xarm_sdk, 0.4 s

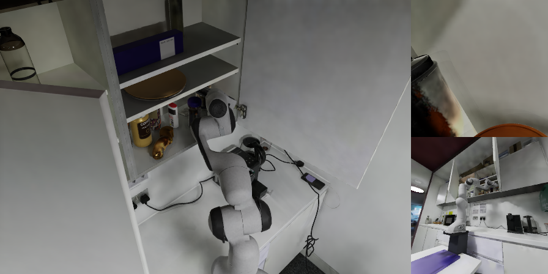R 556 -335 811, 73 -60 -34, -68 -61 -41, 0. Camera -359 496 1584, 58 -49 -64, -65 -76 0
arm.set_servo_cartesian([555.9, -334.6, 811.5, -129.5, -58.2, -94.2])
arm.set_gripper_position(0)

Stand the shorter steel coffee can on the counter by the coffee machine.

arm.set_servo_cartesian([508.0, -314.5, 804.5, -129.7, -58.8, -91.9])
